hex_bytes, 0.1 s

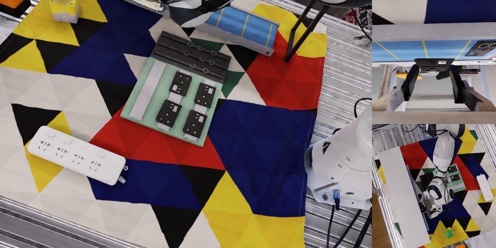R 52 654 798, 23 68 70, -95 -1 32, 49. Camera 743, 16 87 46, 98 -18 0

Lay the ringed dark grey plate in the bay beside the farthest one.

7FB80D85D8087FF8086D2
